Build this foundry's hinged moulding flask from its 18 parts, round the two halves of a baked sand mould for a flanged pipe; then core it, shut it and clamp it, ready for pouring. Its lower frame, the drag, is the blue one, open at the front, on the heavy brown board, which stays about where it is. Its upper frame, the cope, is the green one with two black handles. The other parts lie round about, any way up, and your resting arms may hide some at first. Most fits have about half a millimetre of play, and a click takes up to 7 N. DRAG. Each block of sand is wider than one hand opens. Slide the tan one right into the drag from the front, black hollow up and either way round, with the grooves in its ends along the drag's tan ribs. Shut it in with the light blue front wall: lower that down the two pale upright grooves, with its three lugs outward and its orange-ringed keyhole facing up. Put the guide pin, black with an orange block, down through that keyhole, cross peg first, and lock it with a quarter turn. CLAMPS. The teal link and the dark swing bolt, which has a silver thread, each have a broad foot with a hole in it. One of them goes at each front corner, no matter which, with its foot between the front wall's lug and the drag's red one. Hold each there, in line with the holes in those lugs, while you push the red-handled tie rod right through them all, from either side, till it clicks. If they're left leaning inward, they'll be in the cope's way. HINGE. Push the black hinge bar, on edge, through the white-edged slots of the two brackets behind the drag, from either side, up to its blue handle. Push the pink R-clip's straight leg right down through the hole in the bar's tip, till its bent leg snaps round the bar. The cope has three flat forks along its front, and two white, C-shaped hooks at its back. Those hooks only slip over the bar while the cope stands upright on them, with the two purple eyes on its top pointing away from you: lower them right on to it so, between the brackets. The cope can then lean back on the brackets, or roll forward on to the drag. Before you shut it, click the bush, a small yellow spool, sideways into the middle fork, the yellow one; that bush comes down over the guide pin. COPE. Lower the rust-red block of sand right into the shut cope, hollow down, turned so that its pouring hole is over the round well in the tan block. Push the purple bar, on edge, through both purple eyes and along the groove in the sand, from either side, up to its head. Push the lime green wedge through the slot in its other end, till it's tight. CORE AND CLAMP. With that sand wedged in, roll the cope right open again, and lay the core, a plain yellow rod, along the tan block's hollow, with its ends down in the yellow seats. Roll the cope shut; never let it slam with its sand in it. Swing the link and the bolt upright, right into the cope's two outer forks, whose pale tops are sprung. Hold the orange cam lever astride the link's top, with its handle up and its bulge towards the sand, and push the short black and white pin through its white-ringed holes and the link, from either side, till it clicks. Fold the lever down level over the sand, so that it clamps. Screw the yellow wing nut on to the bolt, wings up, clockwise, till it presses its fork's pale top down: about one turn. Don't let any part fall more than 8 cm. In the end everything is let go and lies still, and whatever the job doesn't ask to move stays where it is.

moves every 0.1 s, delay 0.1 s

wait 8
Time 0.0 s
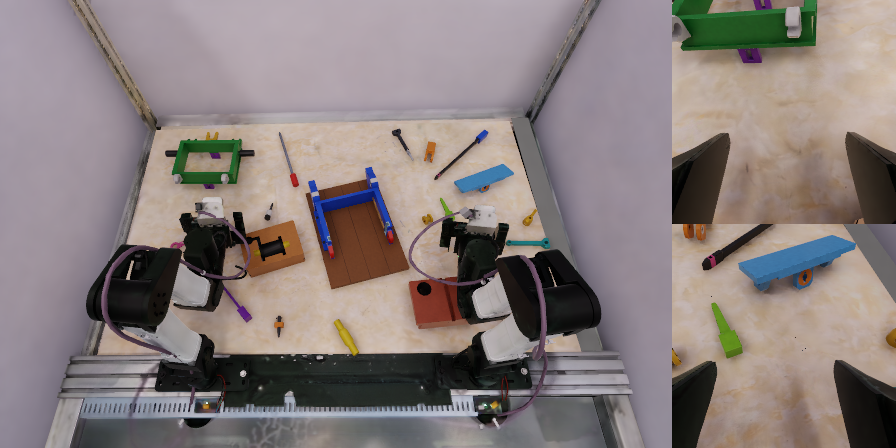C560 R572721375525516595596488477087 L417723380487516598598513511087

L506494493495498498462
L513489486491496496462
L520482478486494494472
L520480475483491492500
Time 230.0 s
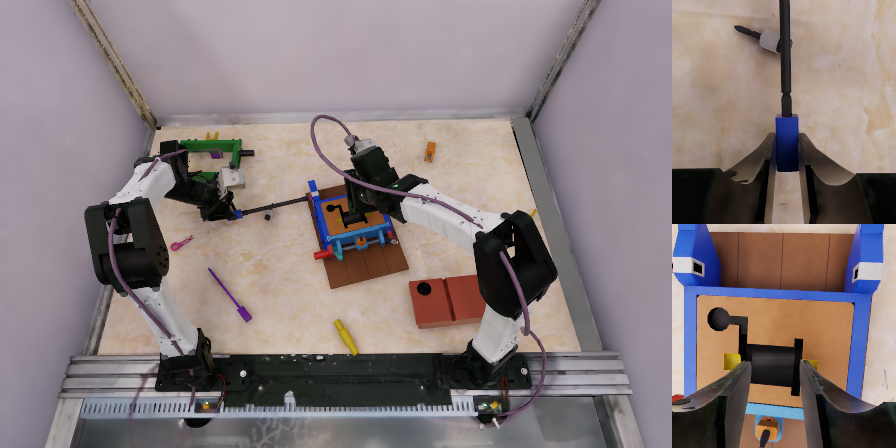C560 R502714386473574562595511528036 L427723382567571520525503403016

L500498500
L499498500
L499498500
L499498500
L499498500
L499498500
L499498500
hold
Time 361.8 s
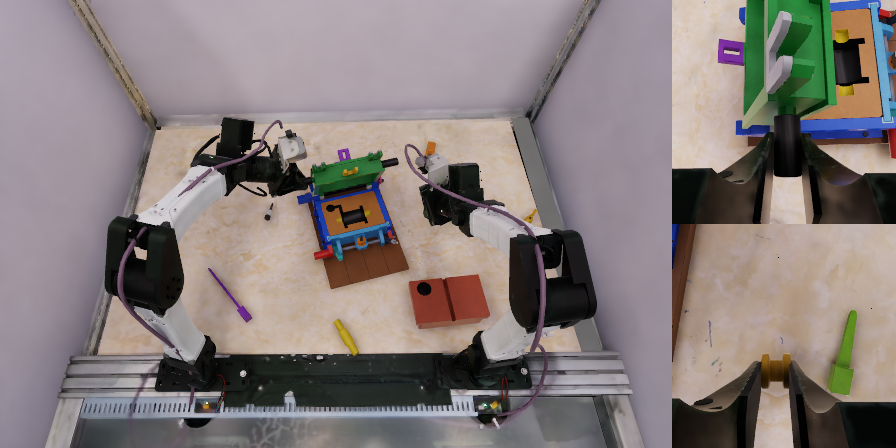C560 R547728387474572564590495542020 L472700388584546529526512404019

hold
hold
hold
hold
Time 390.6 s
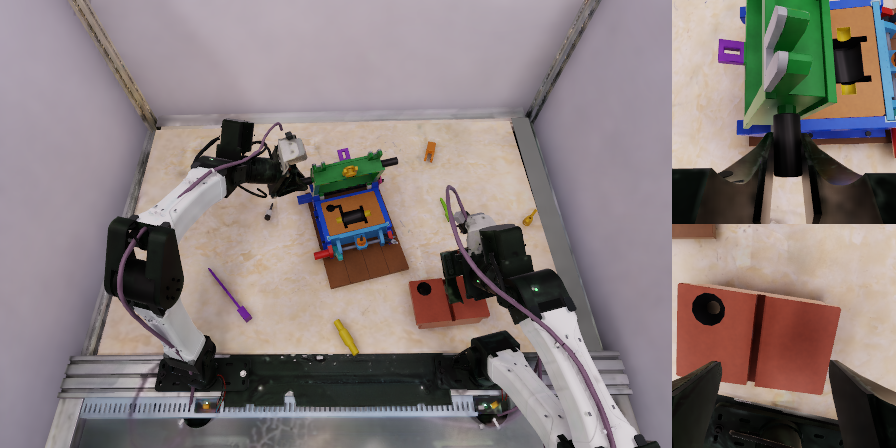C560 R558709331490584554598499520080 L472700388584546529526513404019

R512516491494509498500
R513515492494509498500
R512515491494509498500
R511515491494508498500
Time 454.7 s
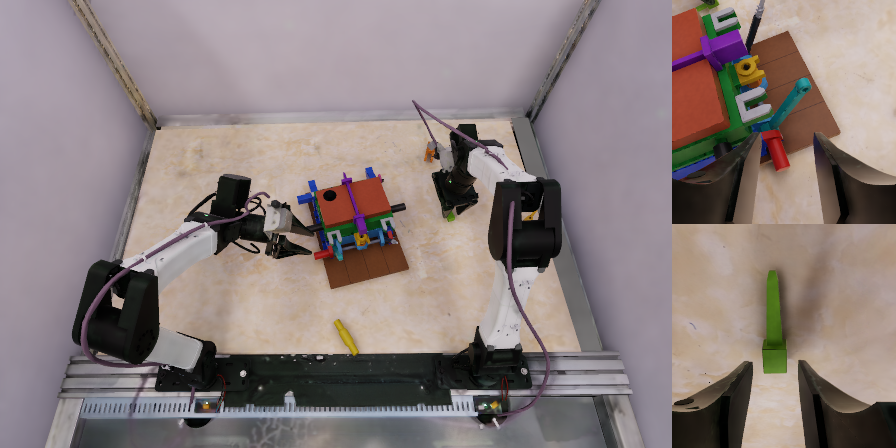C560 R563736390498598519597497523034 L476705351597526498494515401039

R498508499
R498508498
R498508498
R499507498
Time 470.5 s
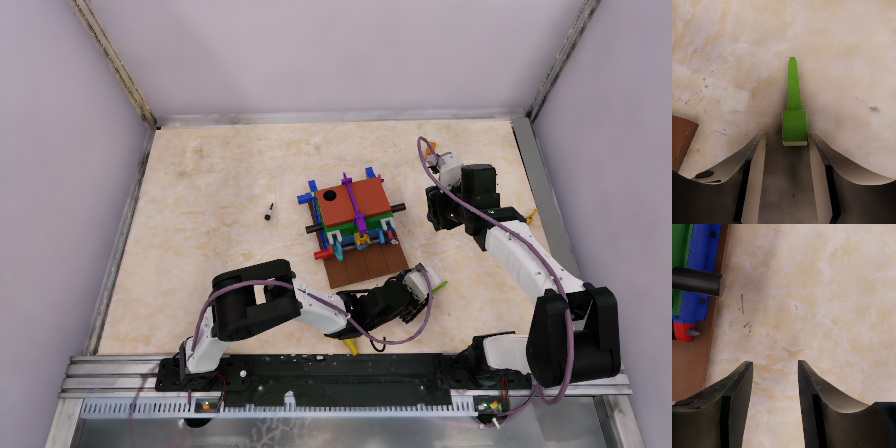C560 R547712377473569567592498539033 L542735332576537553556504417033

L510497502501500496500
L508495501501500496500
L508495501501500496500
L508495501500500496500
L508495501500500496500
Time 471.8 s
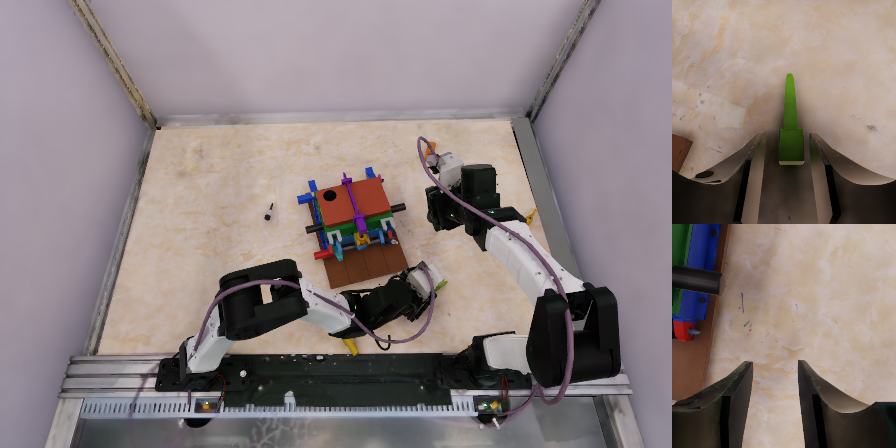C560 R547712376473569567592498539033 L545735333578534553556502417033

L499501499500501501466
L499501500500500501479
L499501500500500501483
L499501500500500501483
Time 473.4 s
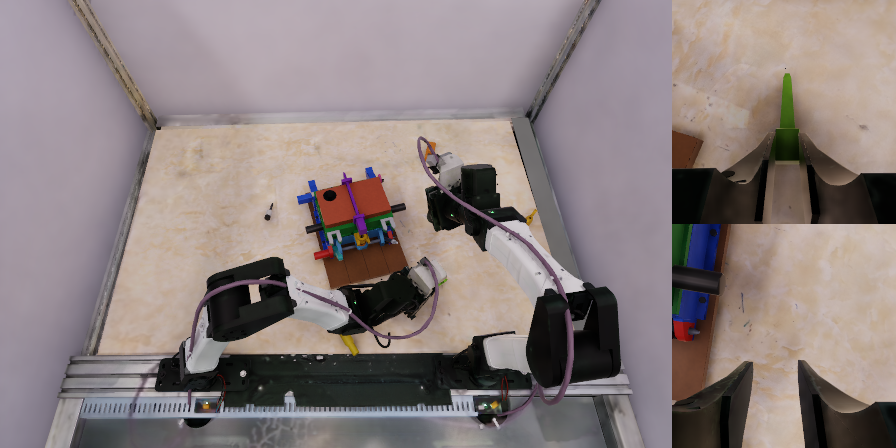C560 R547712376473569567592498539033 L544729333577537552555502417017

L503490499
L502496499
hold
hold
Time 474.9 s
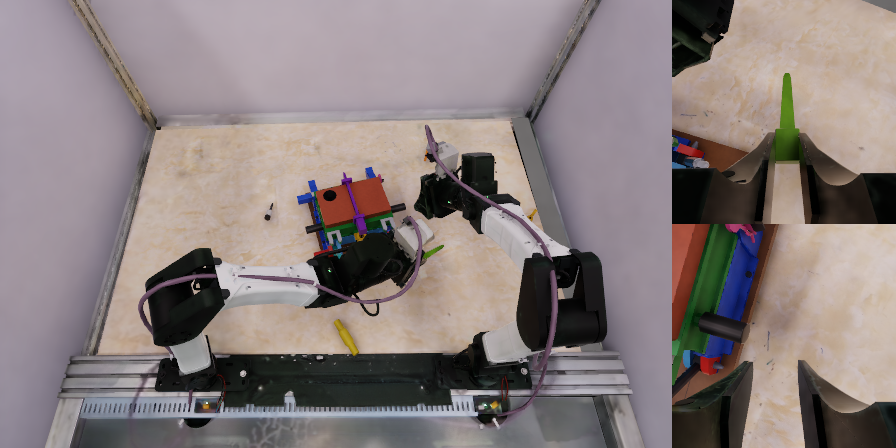C560 R540713385452562562585516550033 L536700342580530552554499416017

R476479529507489517500 L470485520501508504490
R477478528508489517500 L470488521501508504490
R478479527508489517500 L468494521501509504490
R478479526507489518500 L467498521500510504490
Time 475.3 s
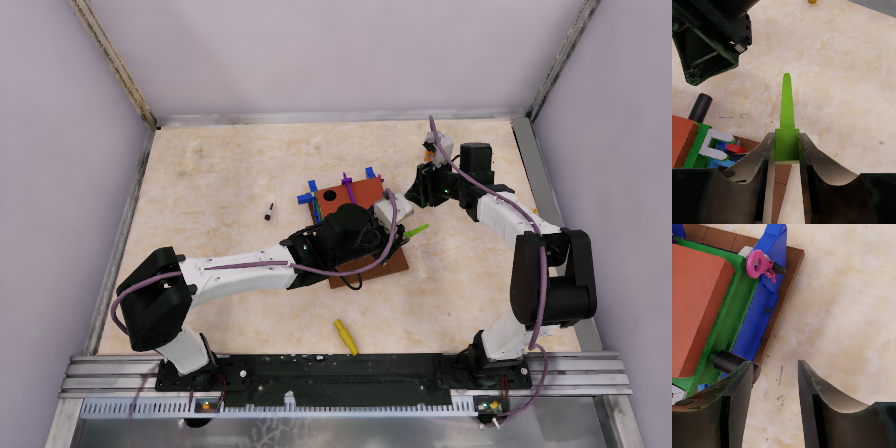C560 R534711392440554559578526557033 L526692350582528550552500415017

R479478526507489517500 L467502519500510504490
R478478526507489517500 L466505519500510504490
R477478525507489517500 L466506518500511504490
R478478524507489517500 L467507516499512504490
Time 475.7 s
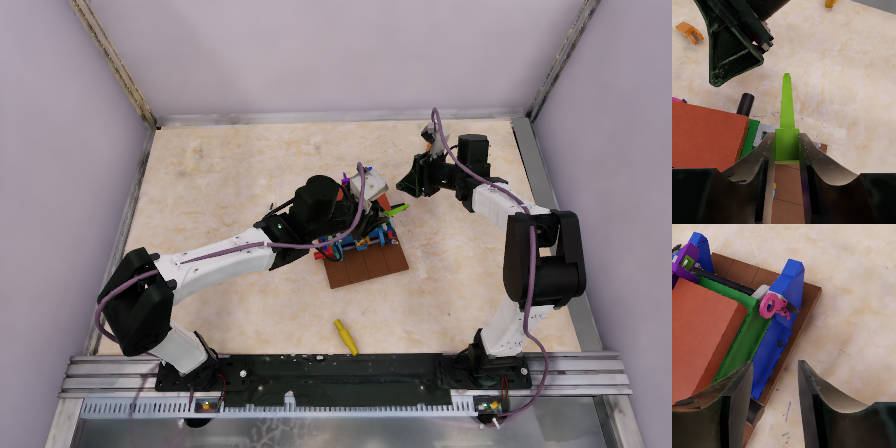C560 R529709398429543555570535563033 L516687360584527547549502413017

R483481517506491513500 L467508517499512504490
R489482510506493509500 L467506517499512503490
R493484504505495506500 L470501517500512502490
R495485504505496504500 L470497519500512501490
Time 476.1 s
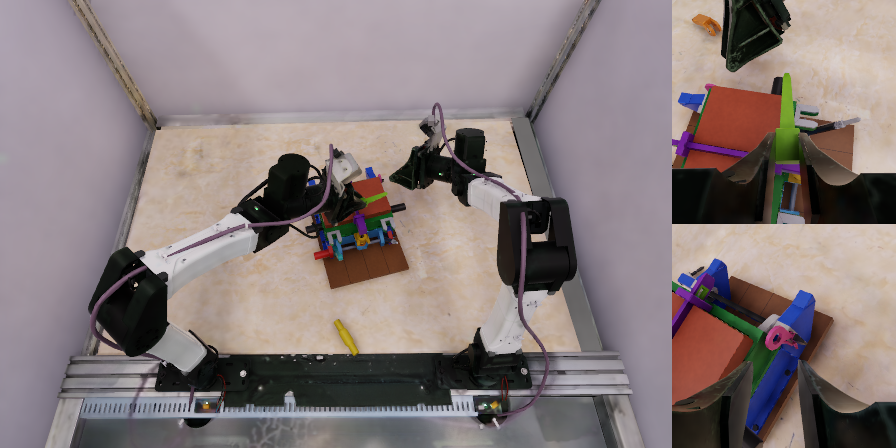C560 R525708402422535552563540567033 L504687368586528543544502410017

R496487504504496503500 L470497519500512500490
R497489503504496503500 L471501518500512501490
R497490503504497502500 L471513519498513502490
R499496502502498501500 L471523520497513502490
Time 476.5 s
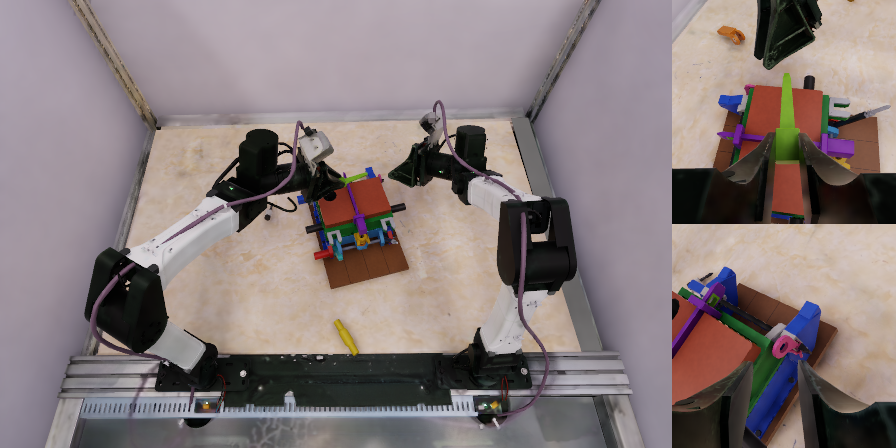C560 R524704403419531551559539570033 L492680378589524539539506408017

L472530520496513502490
R501502501 L473539517495512502490
R502502500 L476542515496512502490
R502502500 L484538509496511501490
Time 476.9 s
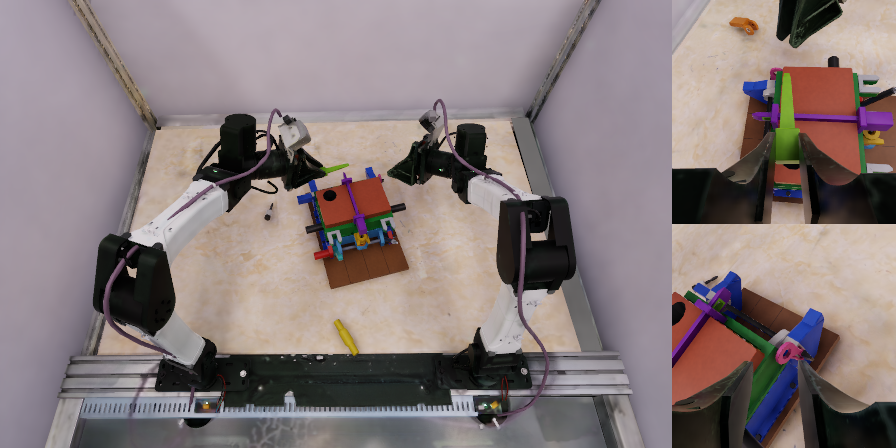C560 R523704403419530550558539571033 L483684386590525535534506406017

L487539506496509501490
L489539504496508500490
L490541504497508500490
L490544505497507499490
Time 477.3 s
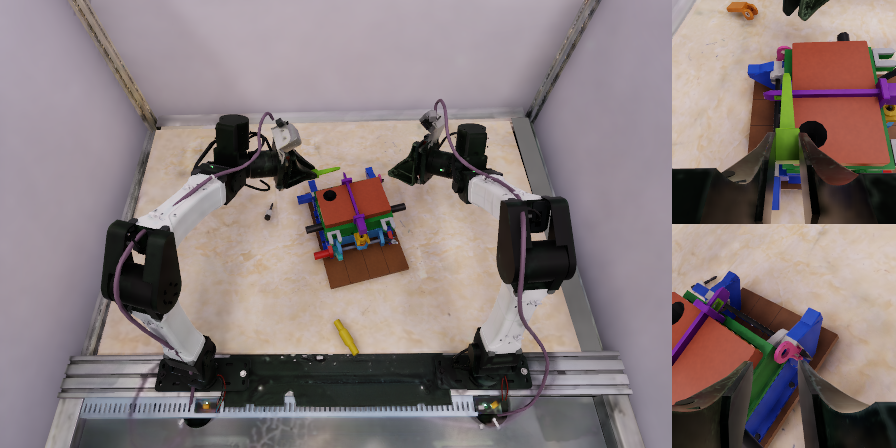C560 R524704403419530550558539571033 L478691389592526530530506405017

L492538504497506499490
L495536502497505499490
L496534499497505499490
L497535499497505499490
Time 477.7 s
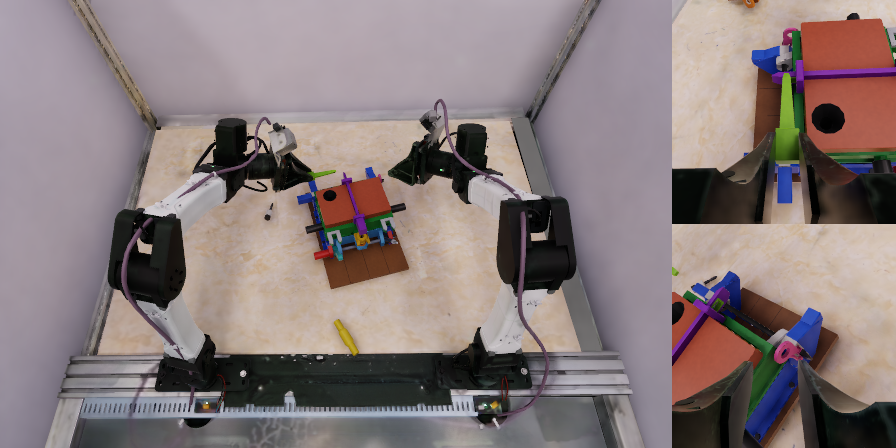C560 R524704403419530550558539571033 L475697393593525528527507404017

L496536498496504500490
L499534496495504500490
L503530494494504500490
L506527493494504500490
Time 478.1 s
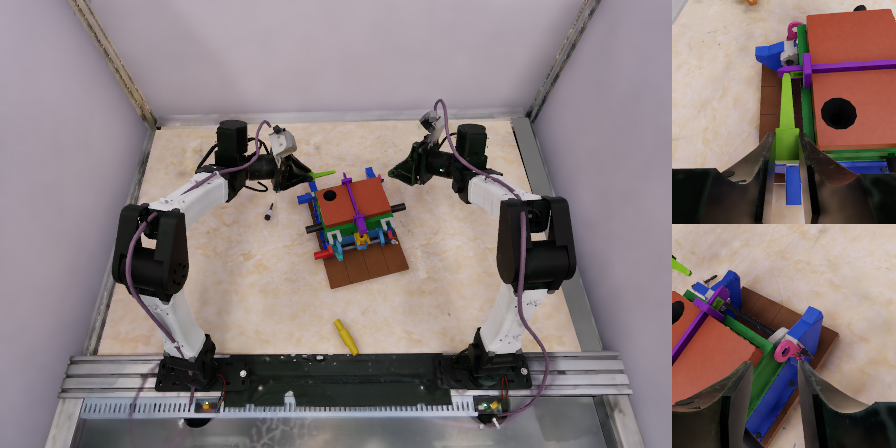C560 R524704403419530550558540571033 L475700394593525528527508404017

L509526493494504500490
L511525493494504500490
L509524494494503500490
L507523494494503500490
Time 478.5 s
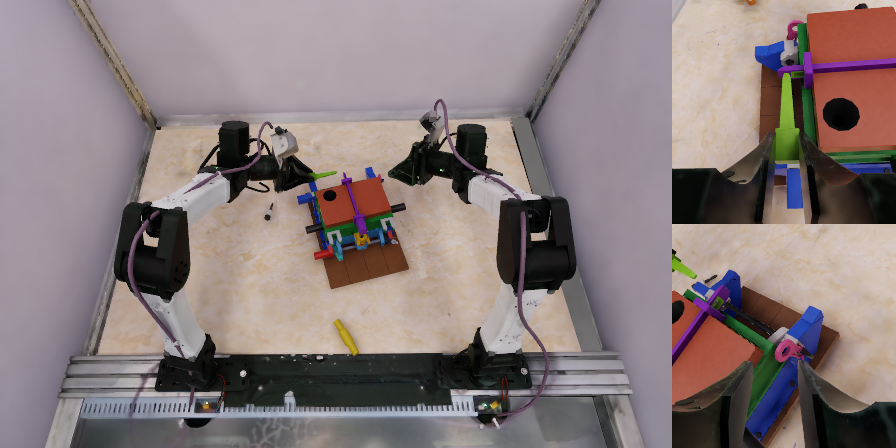C560 R524704403419530550558540571033 L476701394593525527526508404017

L503522495494502500490
L502522495493502500490
L501523495493502500490
L501523494493502500490
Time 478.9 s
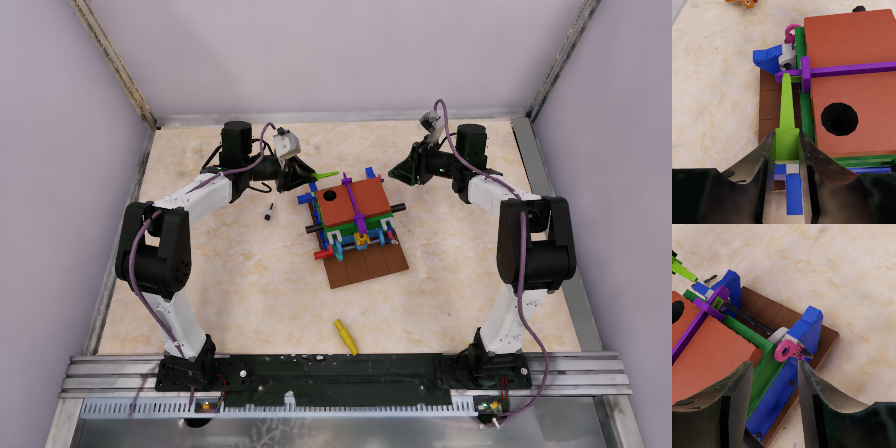C560 R524704403419530550558540571033 L477701394593524526525509404017

L501521494493502500490
L501513494495501500490
L501506494497501500490
L501503495
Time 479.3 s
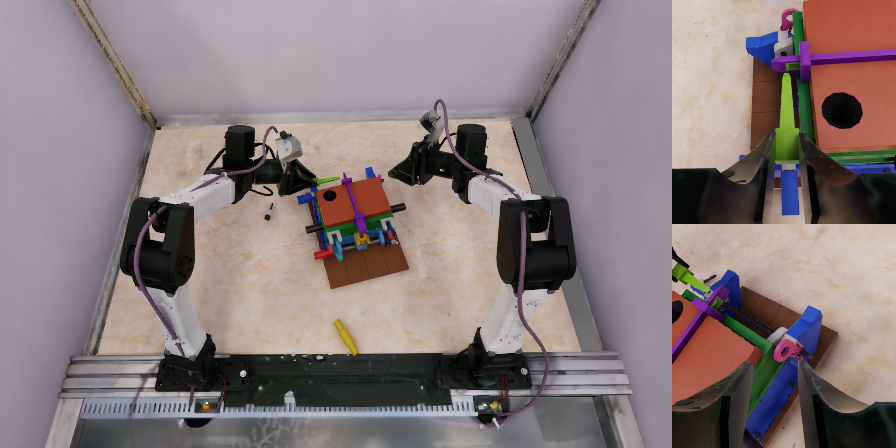C560 R524704403419530550559540571033 L477706394593526525525504403017

L501501496
L501500497
L501499498
hold
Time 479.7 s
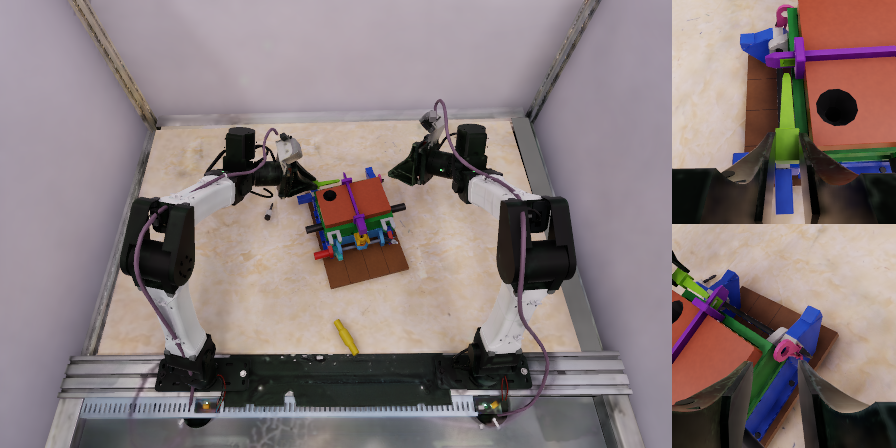C560 R524704403419530550559539571033 L477707393593526524524503403017

L500498500
hold
hold
L499498500
L499498500
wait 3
L501498500
L504498500
L505497501
L507497501
L506497502
L505497504
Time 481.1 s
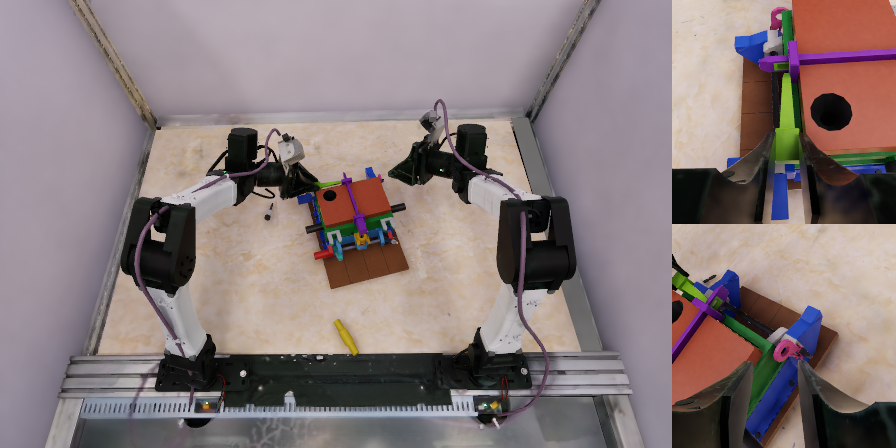C560 R524704403419530550559539571033 L479707392594527523523502403017

L506497504
L507497504
L507497505
L508496505
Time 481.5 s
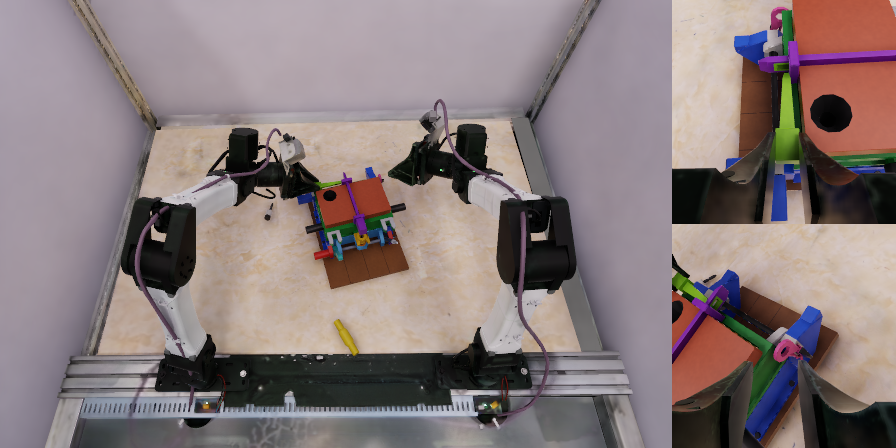C560 R524704403419530550559539571033 L479707393593527523524502403017

L508496505
L509496505
L511496505
L512496506
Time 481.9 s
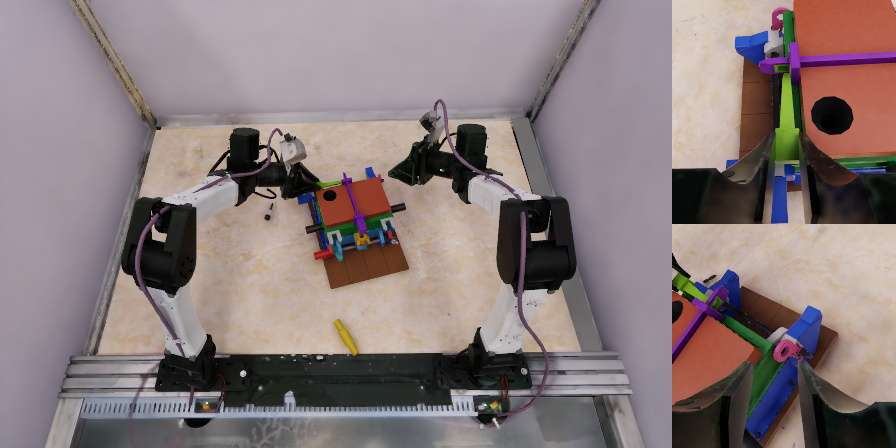C560 R524704403419530550559539571033 L480707393593527524524502403017

L511496505
L510496505
L509497505
L508497505
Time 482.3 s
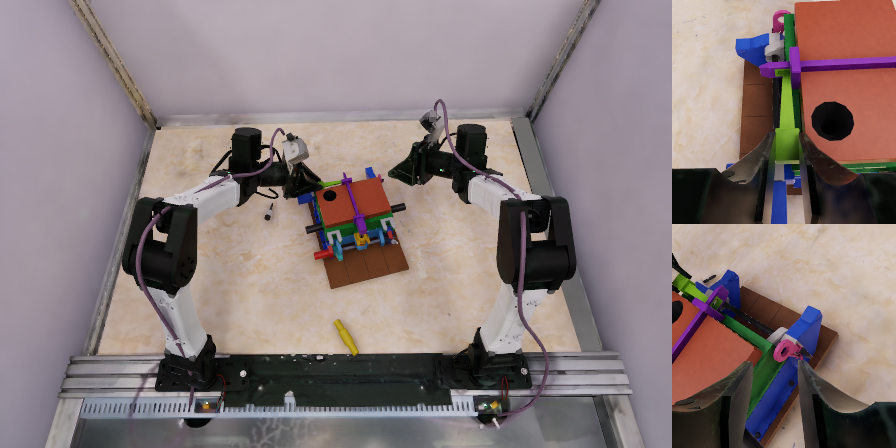C560 R524704403419530550559539571033 L480707393593528524525502403017

L508497505
L508497505
L507497504
L504499503
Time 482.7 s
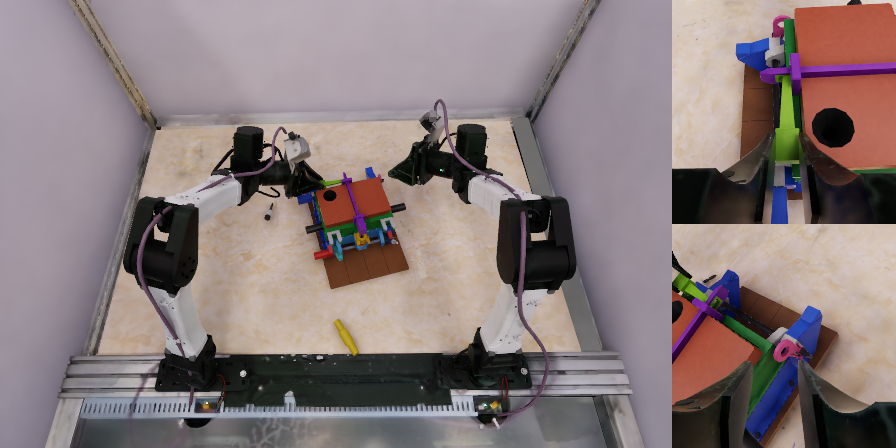C560 R524704403419530550559539571033 L482707393593527524524502403017

L502498502
L500498502
L500498502
L499499502
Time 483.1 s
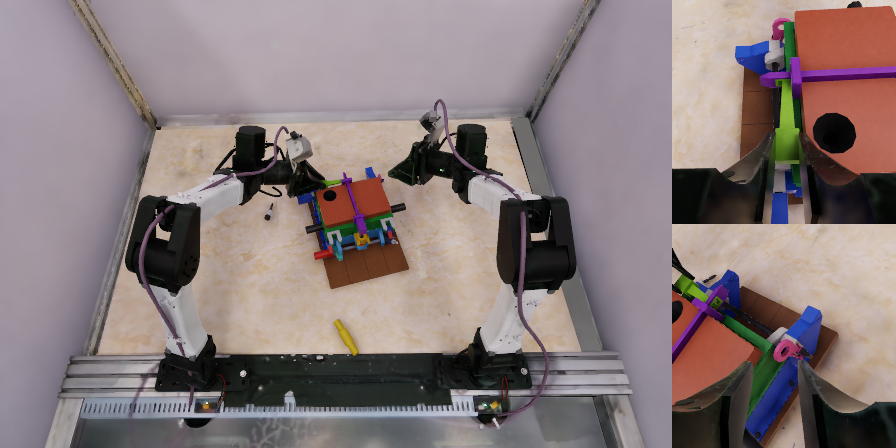C560 R524704403419530550559539571033 L483707394593527524524502403017

L499499502
L499499501
L499499501
L499499501
L499499501
L499499501
L499499501
L502499502501500499507
L505499502
L507499502
L509498502
L511498502
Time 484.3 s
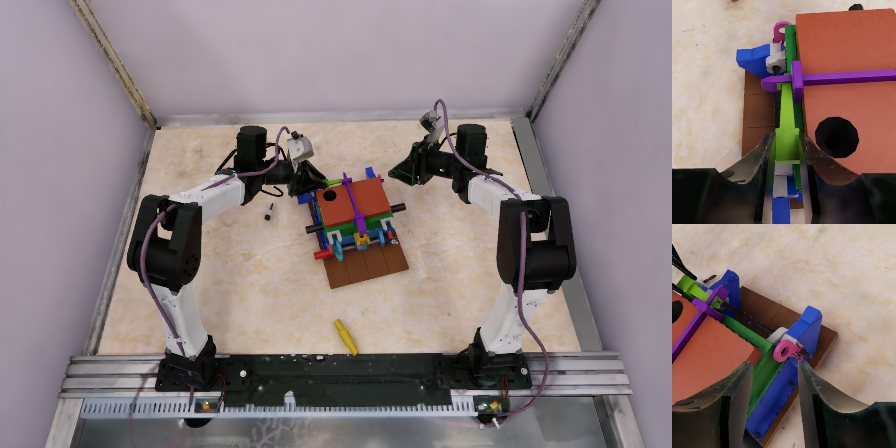C560 R524704403419530550559539571033 L484707394594526524524503403018

L511498503
L512498503
L512499503
L511499502
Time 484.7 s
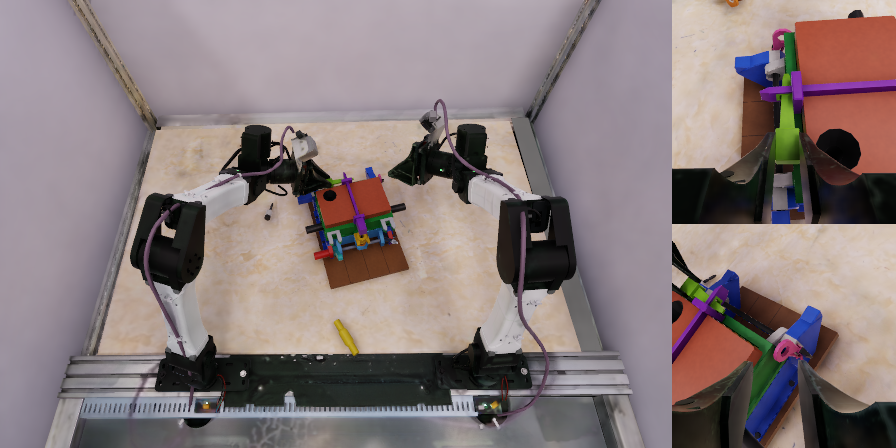C560 R524704403419530550559539571033 L486707395594526523523503403018

L511498502
L511497501500500500500
L511496500501501500500
L510496499
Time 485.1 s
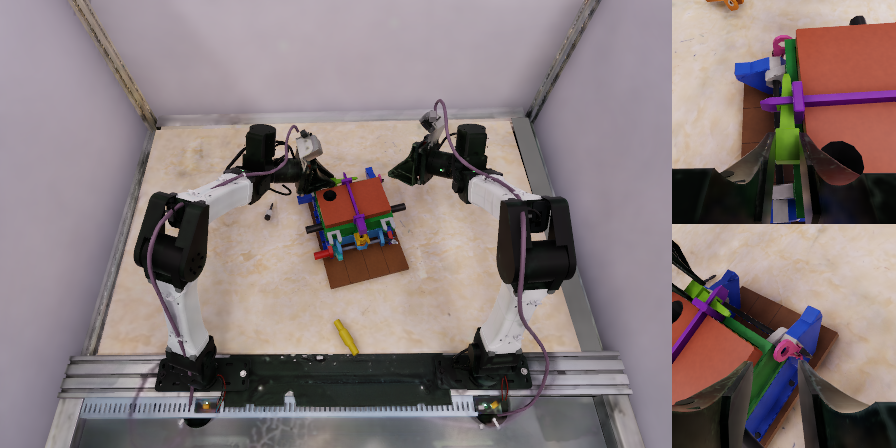C560 R524704403419530550559539571033 L488707395594526523523503403018

L510494498501502499500
L511493497502502499500
L513492497502503498500
L512492496502503498500
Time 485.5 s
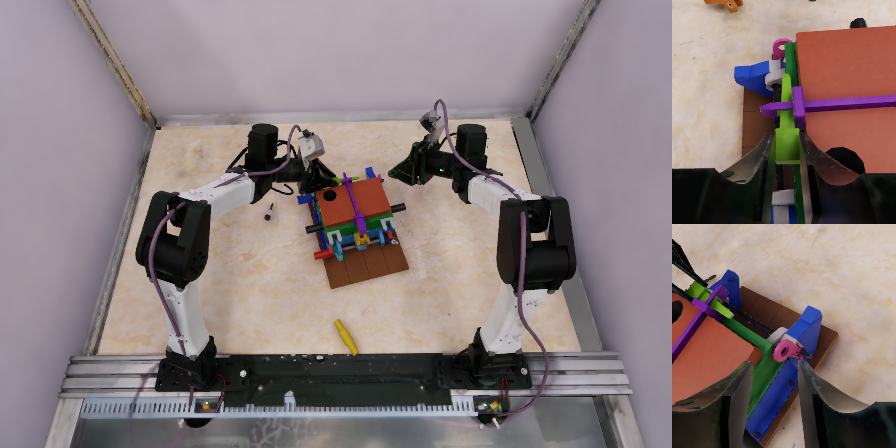C560 R524704403419530550559539571033 L489707396594526523523504403018

L511492496502503498500
L511492496503503498500
L511492496503503498500
L511492496503503498500
L511492496502503499500
L510492497503503499500
L510492497502502499500
L509493497502502499500
L509493497502502499500
L509493497502502499500
L509493497502502499500
L509493497502502499500
L509493497502502499500
L509493497502502499500
L509493497502502499500
L509493497502502499500
L509493497502502499500
L508493497502502499500
L508495498502502499490
L507496499501501499490
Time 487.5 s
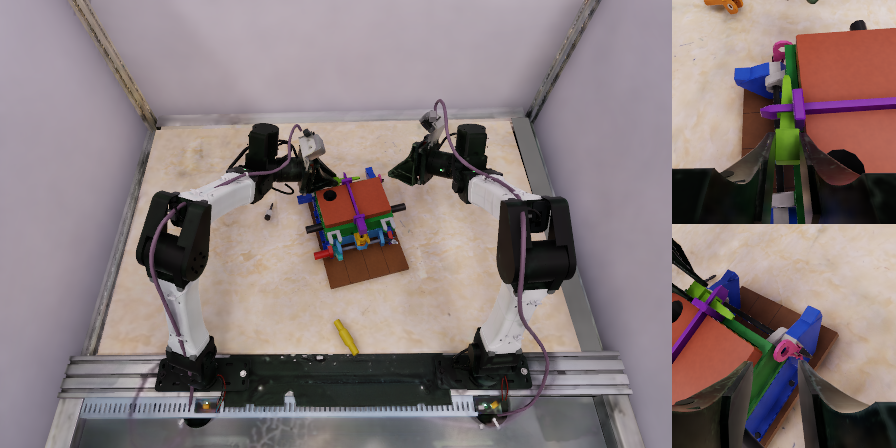C560 R524704403419530550559539571033 L490707396594525523523503403018

L506498500
L505500501500500500490
L505499501500500500516
L505499501500501500516
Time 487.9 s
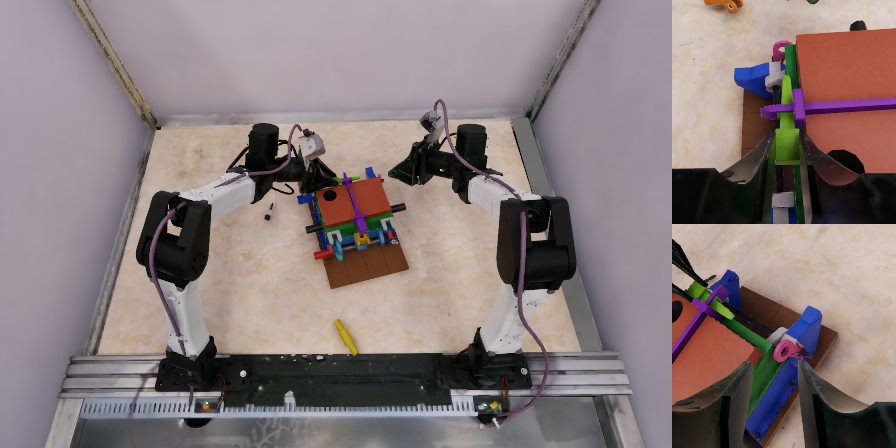C560 R524704403419530550559539571033 L490707396594525523523503403018

L505500501500501500514
L493508502497498502500
L482517506494494503500
L478520508493493504500
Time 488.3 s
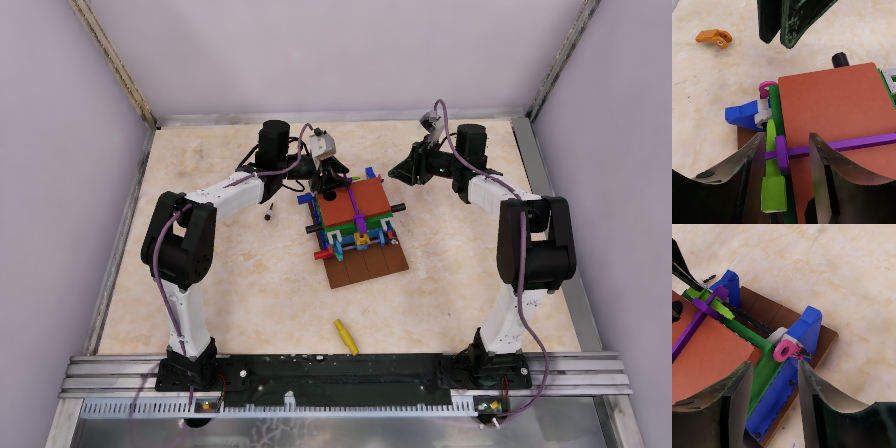C560 R524704403419530550559539571033 L497702393596520518516509402033

L480520507493493504500
L480516503493495504500
L482512498494496504500
L479501493495498503500
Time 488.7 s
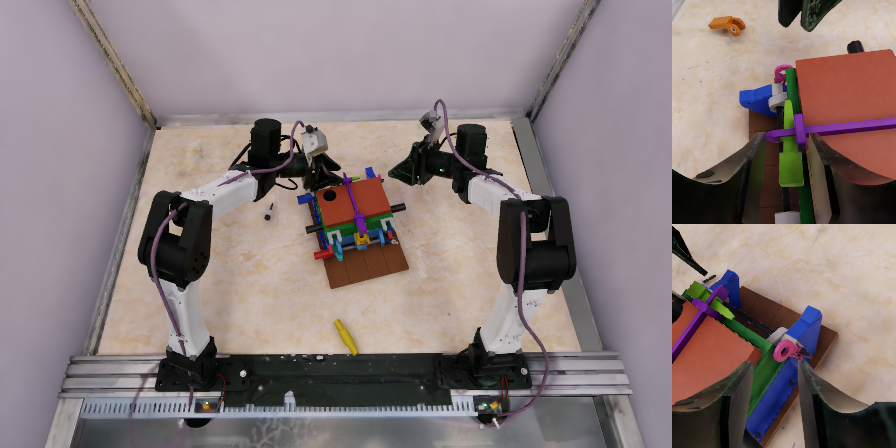C560 R524704403419530550559539571033 L492703396595522522521507402033

L475489491497499502500
L480485491
L488481490
L498481489504503500500
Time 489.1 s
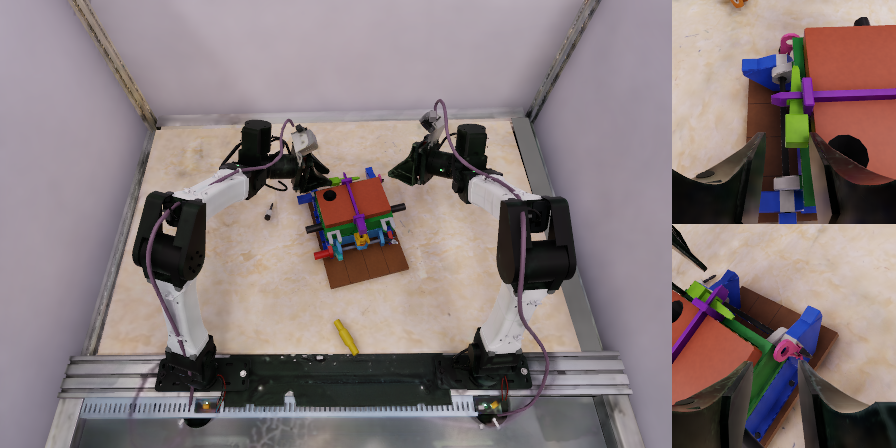C560 R524704403419530550559539571033 L485705397594526524525500403033

L501485490504503500500
L501488492503503500500
L502493494
L502499496
